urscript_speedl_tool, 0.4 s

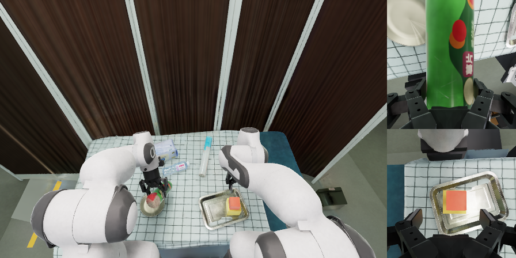R 223 921 407, 0 94 -34, -100 0 1, 85. L -183 956 384, 18 80 -57, 97 -23 -2, 64. Camera 1139, 0 76 65, 100 0 0

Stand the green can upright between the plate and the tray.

speedl(in_tool([0.000, 0.000, 0.000, 0.00, 0.00, 0.00]), a=5) # right
rq_move(0) # right
speedl(in_tool([0.012, 0.092, -0.004, -0.27, -0.48, -0.45]), a=5) # left
rq_move(120) # left
